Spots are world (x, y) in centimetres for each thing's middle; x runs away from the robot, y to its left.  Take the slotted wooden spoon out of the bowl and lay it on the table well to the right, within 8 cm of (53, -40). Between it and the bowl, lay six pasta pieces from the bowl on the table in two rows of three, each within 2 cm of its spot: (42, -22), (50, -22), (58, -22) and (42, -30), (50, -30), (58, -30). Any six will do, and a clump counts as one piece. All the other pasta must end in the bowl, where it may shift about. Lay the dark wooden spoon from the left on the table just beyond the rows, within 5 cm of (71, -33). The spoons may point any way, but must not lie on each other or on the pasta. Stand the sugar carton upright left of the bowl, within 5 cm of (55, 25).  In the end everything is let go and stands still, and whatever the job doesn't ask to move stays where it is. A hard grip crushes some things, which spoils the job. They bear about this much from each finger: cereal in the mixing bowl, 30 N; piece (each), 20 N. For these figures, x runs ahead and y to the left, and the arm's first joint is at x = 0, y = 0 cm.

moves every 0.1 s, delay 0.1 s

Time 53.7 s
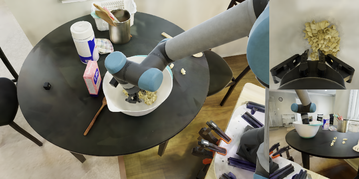C555 R504677363532594514553471579034

R489499484503500510500
R491497482499501513500
R491496482495501515500
R493489484493502515500
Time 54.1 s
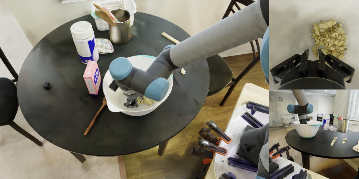C555 R501677358520597515557476579034

R494483488493502513500
R497481495496515509500
R499485499498527506500
R501491502499540504500
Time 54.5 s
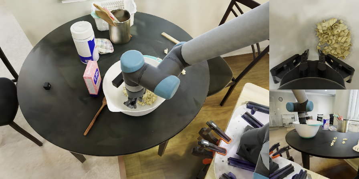C555 R499673354506600507568491573034

R501493503499543504500
R501495503499545505500
R501495503499546505500
R501495503499544504500
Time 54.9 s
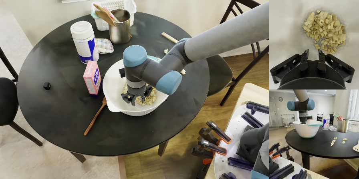C555 R500672354504600502596495528034

R500495503498543504500
R500496502499526503500
R500497501500511502500
R500497501
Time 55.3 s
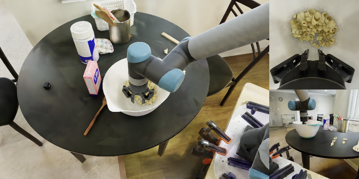C555 R501671355501600499599499484034

R499497501
R499496500
R499497500
R499497500
hold
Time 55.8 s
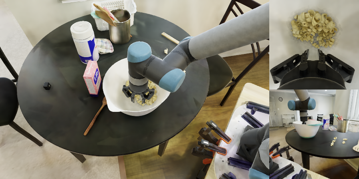C555 R501671355500600500599500485034

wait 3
R501502500500513500508
R502505500500525500508
R503508500500535500508
R504509500500534500500
